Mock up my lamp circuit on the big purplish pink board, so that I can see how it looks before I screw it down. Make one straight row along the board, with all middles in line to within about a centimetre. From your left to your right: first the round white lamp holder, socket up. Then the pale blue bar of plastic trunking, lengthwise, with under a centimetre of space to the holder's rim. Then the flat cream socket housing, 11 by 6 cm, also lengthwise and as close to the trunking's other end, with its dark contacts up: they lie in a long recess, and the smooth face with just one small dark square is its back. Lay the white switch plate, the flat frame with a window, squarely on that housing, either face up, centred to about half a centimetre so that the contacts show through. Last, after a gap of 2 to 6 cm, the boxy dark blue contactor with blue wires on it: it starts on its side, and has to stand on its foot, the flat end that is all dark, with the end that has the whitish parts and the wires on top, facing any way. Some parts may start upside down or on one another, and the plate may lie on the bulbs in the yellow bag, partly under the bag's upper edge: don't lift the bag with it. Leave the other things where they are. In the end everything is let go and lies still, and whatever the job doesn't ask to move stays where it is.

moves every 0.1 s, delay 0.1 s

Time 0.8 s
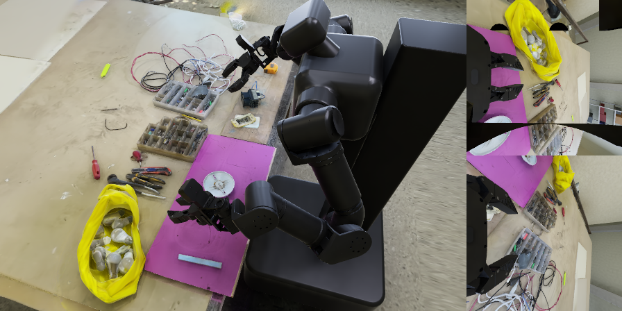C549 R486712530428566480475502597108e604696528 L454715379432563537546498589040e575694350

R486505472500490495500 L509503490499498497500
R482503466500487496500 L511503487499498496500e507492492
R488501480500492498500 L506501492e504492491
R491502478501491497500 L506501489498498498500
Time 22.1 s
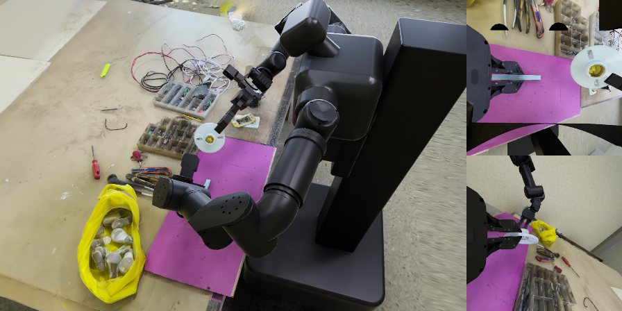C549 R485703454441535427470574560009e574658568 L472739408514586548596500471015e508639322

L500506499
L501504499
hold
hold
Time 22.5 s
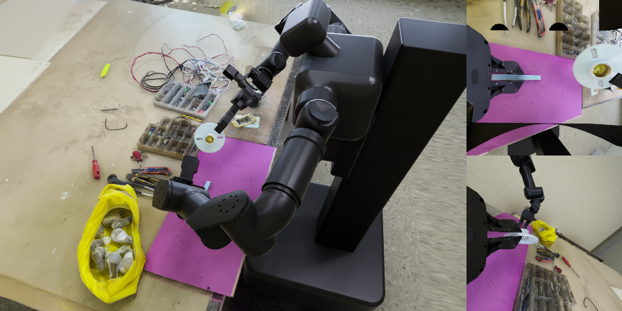C549 R485703454441535427470574560009e574658568 L472741408514586548596500471015e508639322

hold
L500500500500500500540
L500500500500500500540
L500500500500500500540
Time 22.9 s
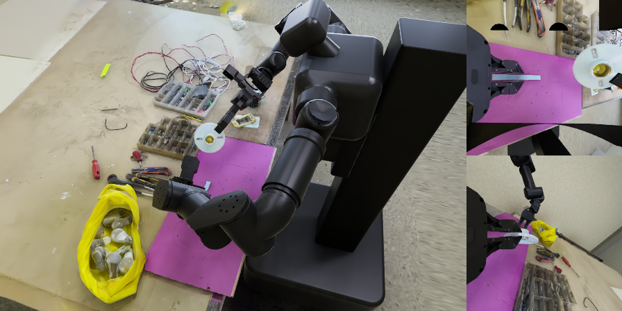C549 R485703454441535427470574560009e574658568 L472741408514586548596500471029e508639323

L500500500500500500527
L500500500500500500515
L500500500500500500507
hold
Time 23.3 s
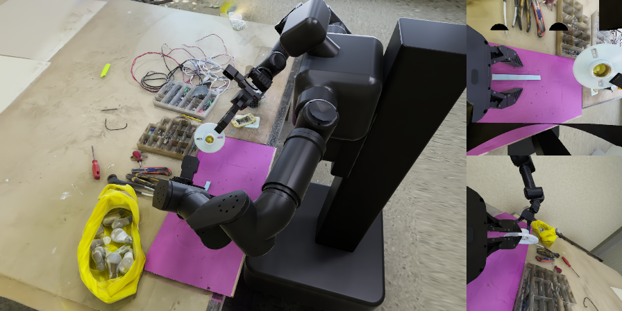C549 R485703454441535427470574560009e574658568 L472741408514586548596500471064e508639322

hold
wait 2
L498483495
L497465489501501501500
L496456504507503507500
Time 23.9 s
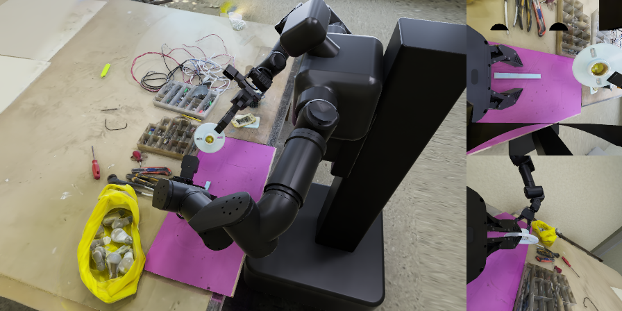C549 R485703454441535427470574560009e574658568 L472738406516586548596499471065e510639321

L501457521512505512500
L507461529513507513500
L508464530513507514500
L508465531513507514500
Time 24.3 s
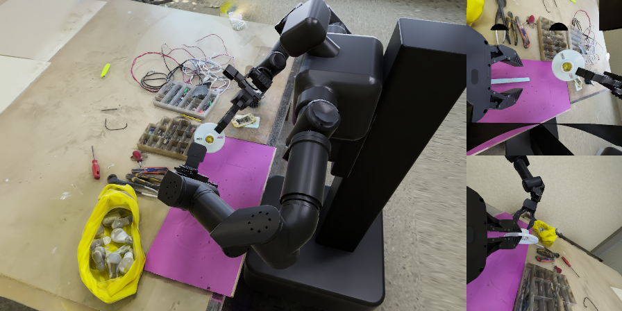C549 R485703454441535427470574560009e574658568 L473722414507580559592518465065e520641316

L509465530513507513500
L508465530513507513500
L508465530513506513500
L509465529513506513500
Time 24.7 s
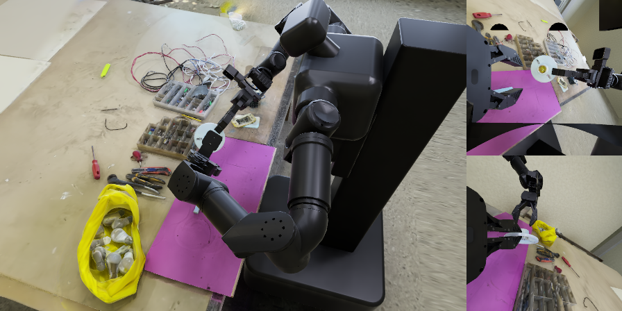C549 R485703454441535427470574560009e574658568 L477707427498567575581544463065e525642314

L510465529513507514500
L506479517507504508500
L502493505502501502500
hold
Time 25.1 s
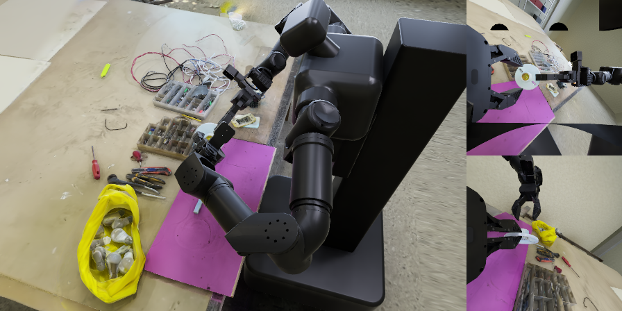C549 R485703454441535427470574560009e574658568 L480698435495557582573558464065e526642314

hold
L499506511
L498511520
L501512517498500500500
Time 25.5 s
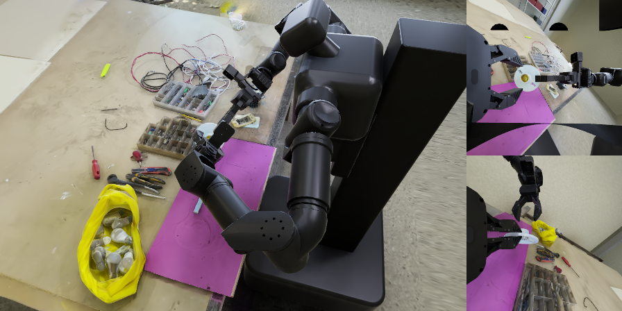C549 R485703454441535427470574560009e574658568 L479699439494557582573558464065e523641315

L501511512
L502509513
L502509512
L500508509
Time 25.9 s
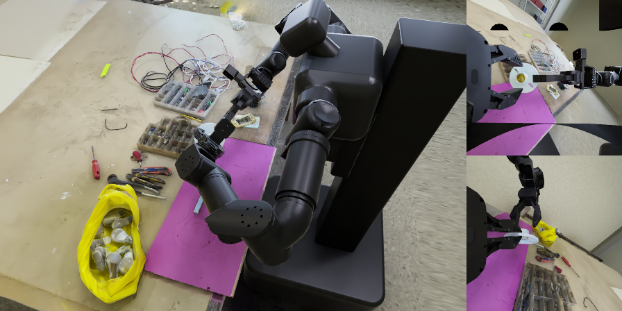C549 R485703454441535427470574560009e574658568 L479703444494558581573558464065e516639318

L499507506
L499506504
L499505504
L500505504
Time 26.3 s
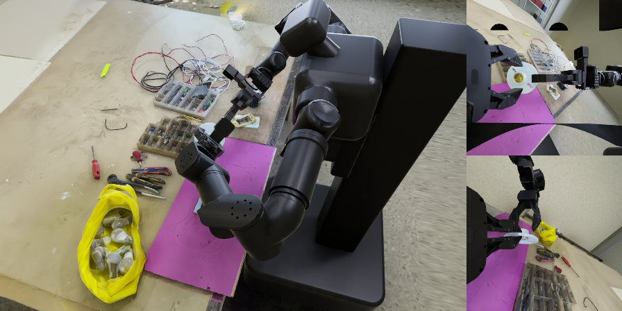C549 R485703454441535427470574560009e574658568 L479705447494558581573558464065e511638320

L500505505
L500506505
L499504503
L500503500
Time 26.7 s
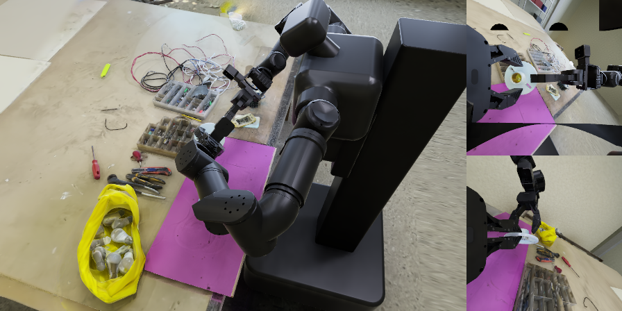C549 R485703454441535427470574560009e574658568 L479706449494558581573558464065e509638322

hold
hold
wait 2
L499501500500500500460
L499500500500500500460
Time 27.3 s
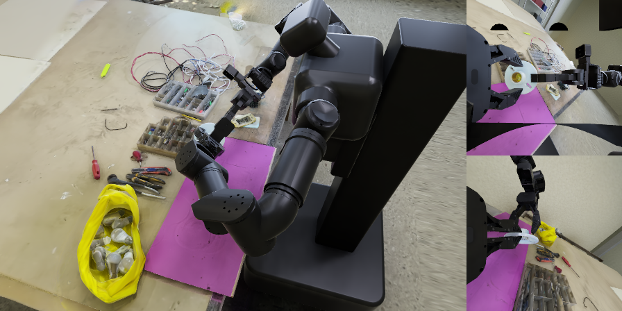C549 R485703454441535427470574560009e574658568 L479707448494558581573558464061e508638322

L500500500500500500460
L500499500500500500462
L500499500500500500462
L500500500500500500462
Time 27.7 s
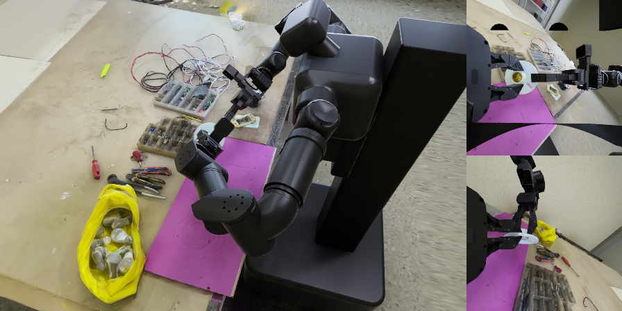C549 R485703454441535427470574560009e574658568 L478707448494558581573558464039e508638322

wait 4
R501500500500500500540
R501500500500500500540
R501500500500500500540
R500500501500500500540
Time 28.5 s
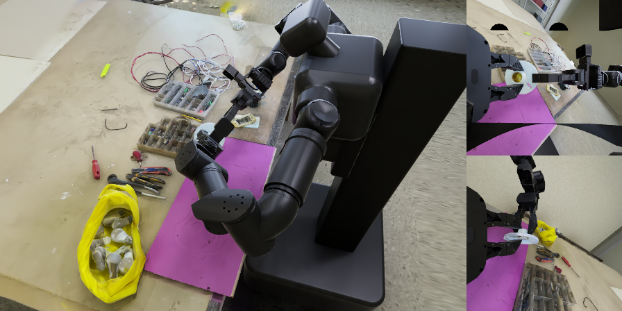C549 R485703454441535427470574560039e574658568 L478707448494558581573558464039e508638322

R500500501500500500535
R500500501500500499525
R500500500500500499512
hold
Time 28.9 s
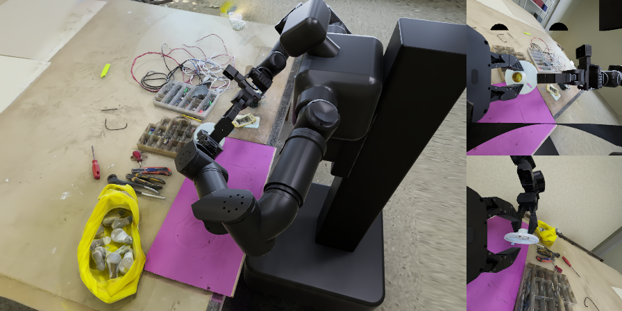C549 R485704454441535427471575560078e574658568 L478707448494558581573558464039e508638322

hold
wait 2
R509495511
R518490522
R516492523
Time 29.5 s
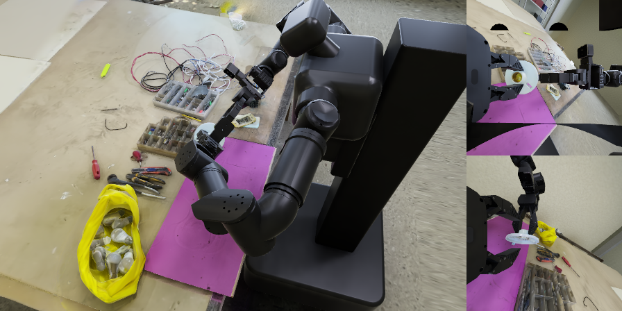C549 R488701458441535427470574560080e578653569 L478707448494558581573558464039e509638321

R516500524506499499500 L499498486497501500490
R519504528511498497500 L498496472494501500490
R514502526510499498500 L495493474495500501490
R510504523510499498500 L493499475493501501490
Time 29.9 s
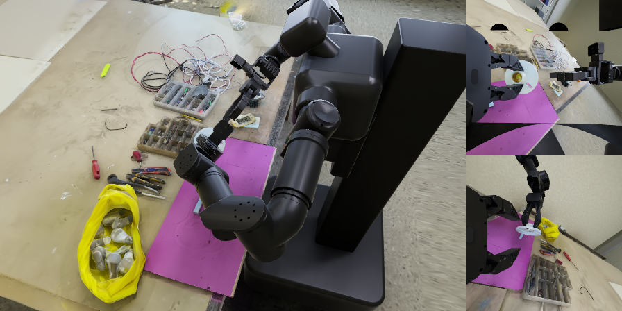C549 R494702466444543430471569566080e586644572 L478707441496563578573555460039e514639319

R511510523512498497500 L491507470489502501490
R509509523512498498500 L488509471489501501490
R509508522512498498500 L488509471489501501490
R510509523513498497500 L489510468487501501490
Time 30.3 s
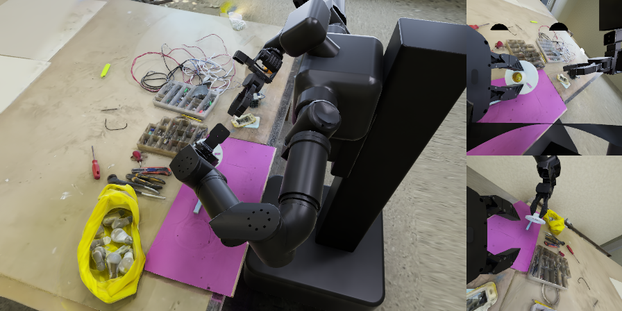C549 R499706475448556436471559576080e591637573 L476710430498574568572548450039e519640317

R509508522512498497500 L489509470488501501490
R508508522512497497500 L489508470489501501490
R510509523512497497500 L488510467488501501490
R508508522511498498500 L489509471489501501490
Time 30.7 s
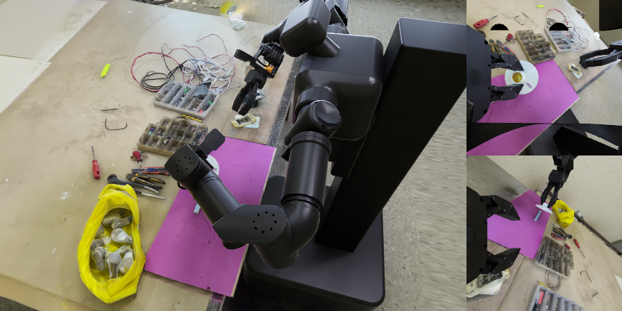C549 R504710485454571447471545585080e594633572 L473715415499586551570537439039e520640316

R509509522512498498500 L490509471488501501490
R510509523513498497500 L490510467487502501490
R509508521511498497500 L490509471489502500490
R509508521511498497500 L490509471489501500490
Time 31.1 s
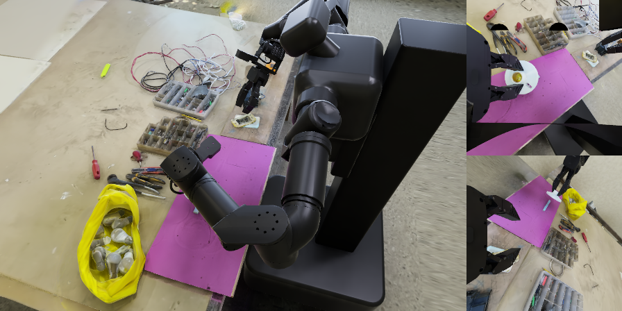C549 R508714494458581458469531590080e595631572 L470719402500593536568526431039e520640316

R510510523513498497500 L490510468487502501490
R509508521512498498500 L491510470488502501490
R509508519511497497500 L491510471488501500490
R510508519511497497500 L492510471488501500490
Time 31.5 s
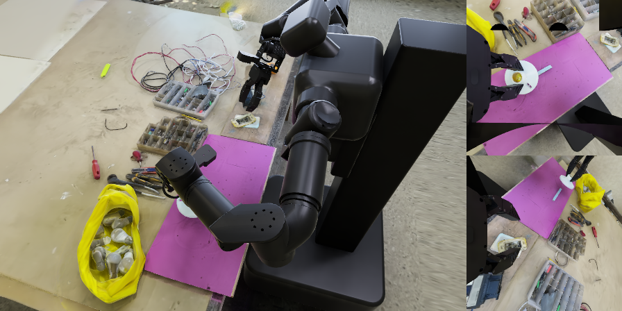C549 R513718503463589472468516593080e594631572 L466723390500598519566514426039e518639317

R507507517510498498500 L492509474490501500490
R505505511506498498500 L495507482493501500490
R503507506504498499500 L497509487495501500490
R500509506504499499500 L498510489496501500490
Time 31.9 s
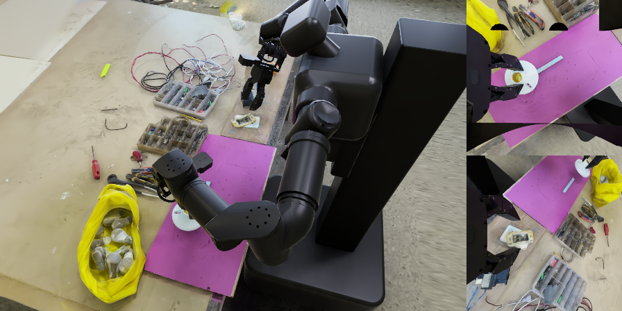C549 R515721508466592481465507594080e593632573 L464726382500600508565507424039e517639317

R502511505503500498500 L499510490496501499490
R502509503502500499500 L498508492497500499490
R502508503502500499500 L499507494497500500490
R502507502502499499500 L499506494
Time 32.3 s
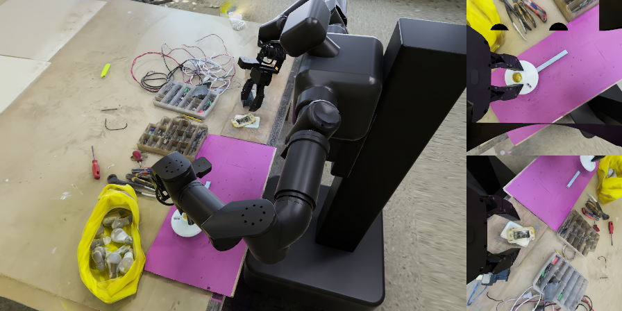C549 R515724511467593485465503594080e591633573 L463729379500600504564503424039e515638318

R502507502 L500506496498501500490
R501506502502500499500 L499505495
R502506502 L499505495498500500490
R502505501 L498504496
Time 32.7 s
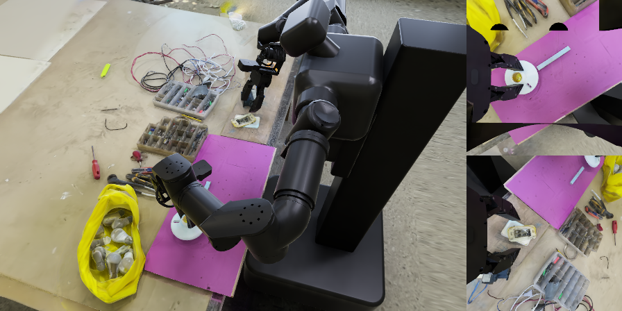C549 R515726512467594487464500593080e590634573 L463731377500600501564501423039e515638318

R502503501 L499503499
R501502500
hold
hold
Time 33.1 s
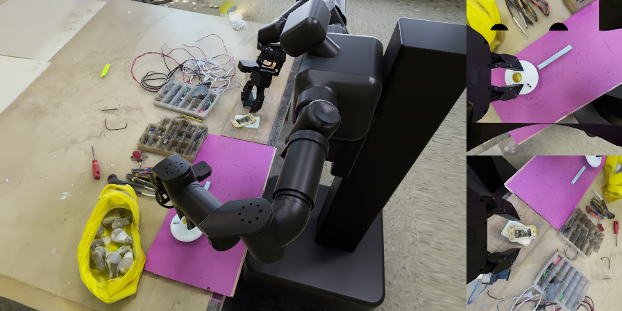C549 R515726512467594487464500593080e589635573 L463732376500600500564500423039e514638319

R496514497500495499500 L500507500
R493523494500491499500 L500511501
R496520494500492499500 L501510500
R497517495500496499500 L500507499
R497516496500498499500 L499505499
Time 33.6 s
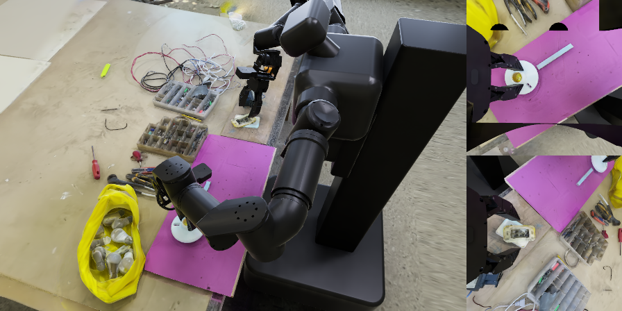C549 R513733511469594485456500590080e586639573 L463735377500600500564500423039e513638319

R498515496 L500504500
R498512497500498500500 L500503500
R498510497 L500503500
R499507497 L500502500
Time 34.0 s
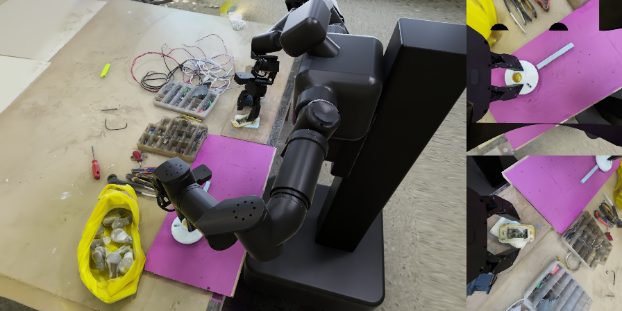C549 R511739510469594485454499589080e583643572 L463737377500600500564500423039e512638320

R499506497 L500502500
R499506498 L499503500
R499507498 L499503499
R499507498 L500503499
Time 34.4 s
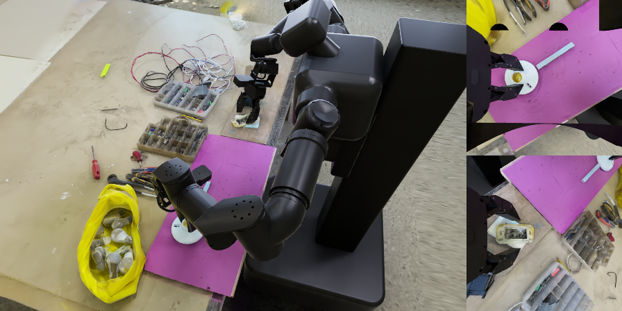C549 R511741509469594485454499589080e582644572 L462738377500600500564500423039e512638320

R499505498 L500502500
R500503498
R500501499
hold
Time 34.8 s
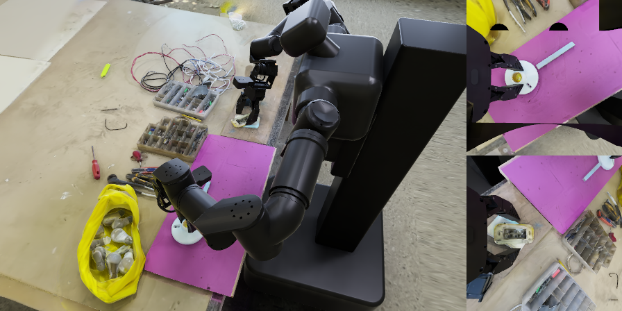C549 R511742509470594484454500589080e581645572 L462738377500600500564500423039e512638320

hold
R500501499499500500460 L500500500500500500524
R500501499499500500460 L500500500500500500524
R501501501500500499460 L500500500500500500521
R501500501500500500460 L500500500500500500510
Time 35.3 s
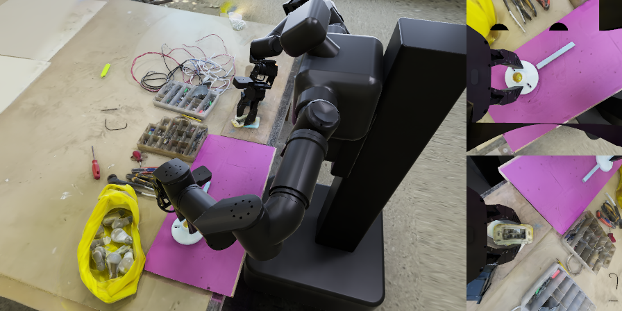C549 R510742508470594484453500589058e581645572 L462738377500600500564500423056e512638320

R500500501500500500460
R500500500500500500460
hold
hold
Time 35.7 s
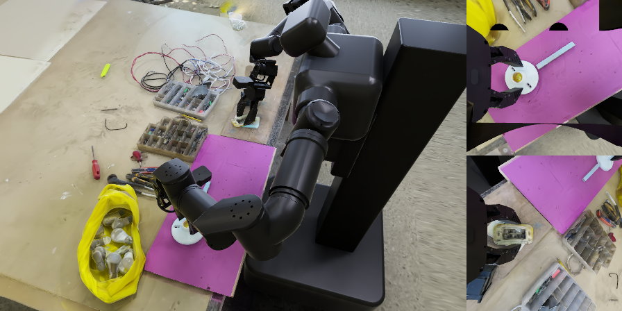C549 R510742509470594484454500589058e581644572 L462738377500600500564500423062e512638320

R500485498 L500495500
R500470498 L500489500
R494469500 L500488501
R488480488501495502490 L499488502
R485487474501490501490 L500487501
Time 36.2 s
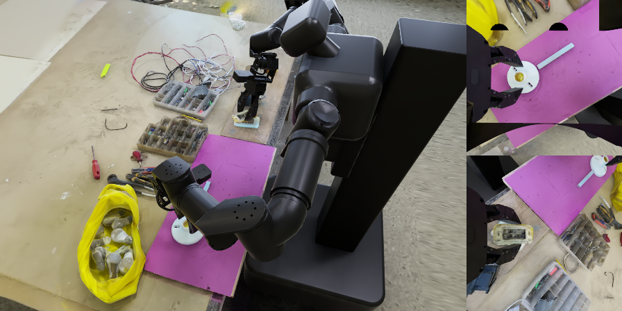C549 R511734507471594484452500588058e579644572 L463735376500600500564500423062e513638319

R483489468499490501490 L499487501
R482493469499490502490 L500488502
R482498468500489502490 L500487502
R482500465500489501490 L500487501
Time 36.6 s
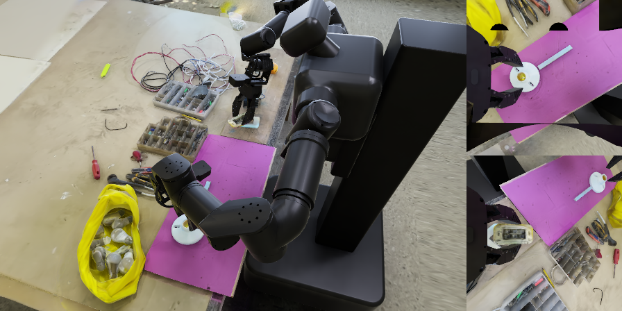C549 R506731496473594479440501580058e568649570 L463731376500600500564500423062e514638318

R488500478500493500490e476517488 L499491501
R489499478500493501490e477517487 L499491500
R486500471500491501490 L499488499
R484500463499489501490 L498486499
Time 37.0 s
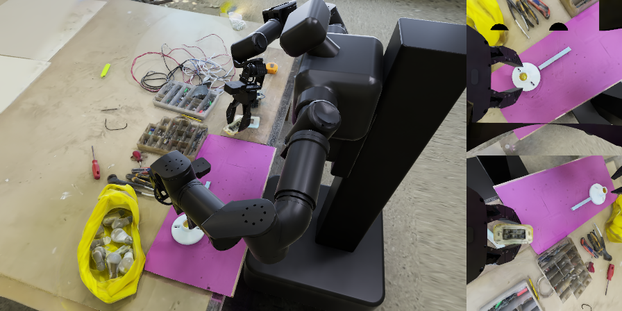C549 R501732483477594476430501571058e556656564 L462726376500600500564500423062e516638318

R488500478500493501490 L498491500
R489500478500493500490 L498491499
R486501472500491500490 L497489496
R483500464499489501490 L495486495
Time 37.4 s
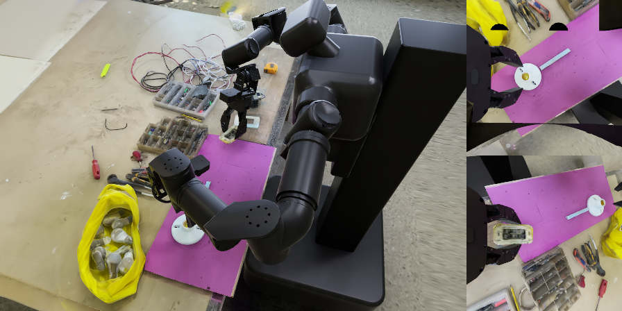C549 R496733473480594473421501562058e545659557 L462723375500600500564500423062e517638317

R490500478500493501490 L496490496
R490499478500493501490 L496490496
R487501472500491500490e472492480 L496489495
R484500464500489501490e467489475 L495486494
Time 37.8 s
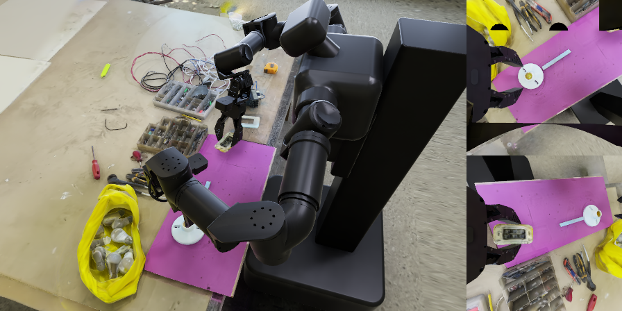C549 R493733464483594471416501554058e536661550 L461720373500600500564500423062e518638317

R487499479501493501490 L497491496
R489499478500493501490 L496491496
R487501474500492501490 L496489495
R487500470500491501490 L495488495
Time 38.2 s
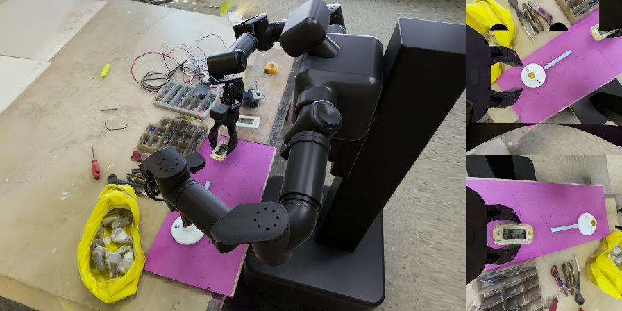C549 R488733453486594469410501543058e527658542 L460716372500600500564500423062e518638317

R489500477500493500490e481485482 L497490496
R491503483500494500490e486486487 L497492496
R491505489501496501490 L497492497
R494506490500497501490 L497493497
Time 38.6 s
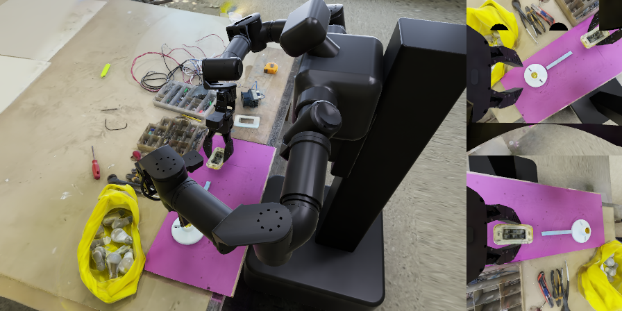C549 R485735445489594468406501534058e521654535 L458713370500600500564500423062e519638316

R495504490499497501490 L498494498
R496503492 L498495498
R497502493500498501490 L499495498
R497502493e495494494 L499495498
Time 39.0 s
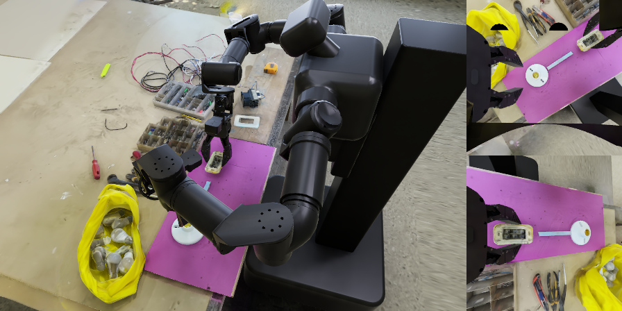C549 R483737442490594467405501531058e519654532 L458711369500600500564500423062e519638316

R496502494500498500490e495494495 L499495498
R495502495 L498496498
R496502495 L499497499
R499500497 L499497499
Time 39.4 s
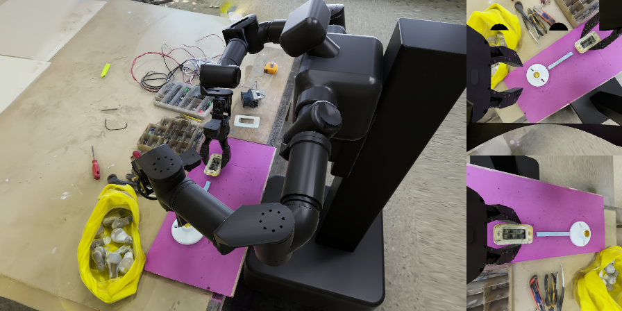C549 R482738440491594468404501529058e517653530 L457710369500600500564500423062e519638316

R499500498 L500498500
hold
hold
R500499498
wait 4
R499504499500499500490
R499508498
R500510500
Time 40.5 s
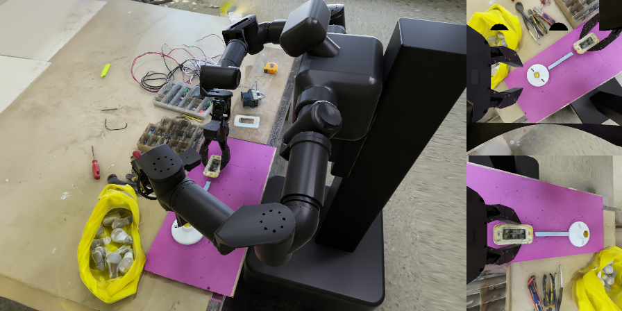C549 R482739439491594467404500528058e517654529 L457709368500600500564500423062e519638316

R500509500
R500508500499500500490
R500507499
R500508500
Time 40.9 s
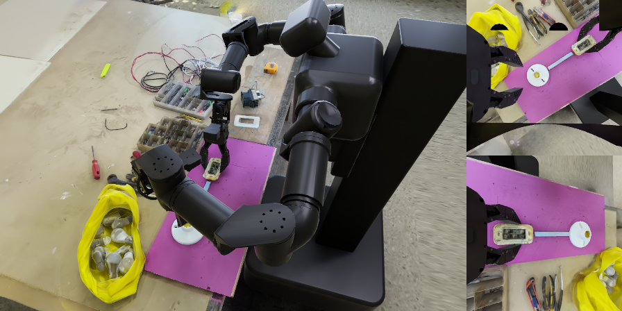C549 R482742438490594466404500528058e517655529 L457709369500600500564500423062e519638316

R499506499
R500504499
hold
hold
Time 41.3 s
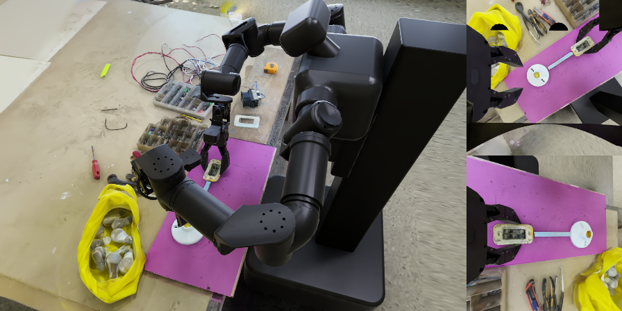C549 R481743437491594466404501528058e517655528 L457709369500600500564500423062e519638316

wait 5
R500500500500500500537
R500500500500500500537
R500500500500500500533
R500500500500500500516
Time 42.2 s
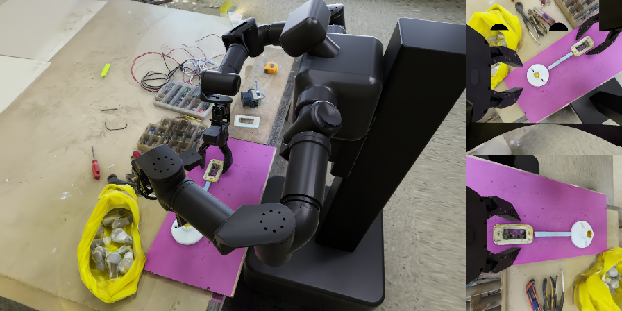C549 R481743437491594466404501528090e517656528 L457709369500600500564500423062e519638316

hold
hold
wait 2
R502482508501501500500
R505464515501502500500
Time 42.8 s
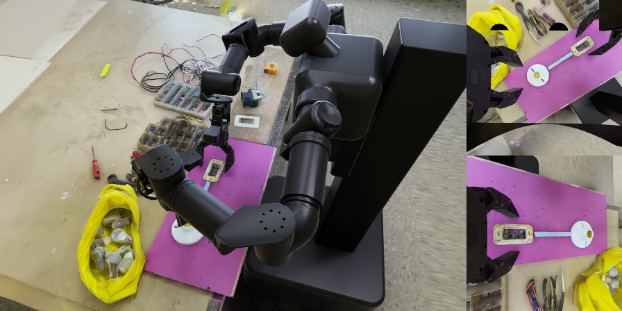C549 R482743438491594467404501528094e518655529 L457709369500600500564500423062e519638316

R506467524501509500500
R509481530501515499500
R511494524501512498500
R512495524501513498500
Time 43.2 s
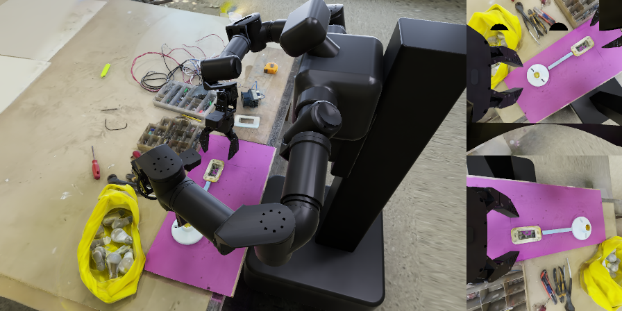C549 R486733448488595470409502542094e522655537 L457709369500600500564500423062e519638316

R515495529501516498500
R511498522500512498500
R511498522501512498500
R514496528502516498500e518496523
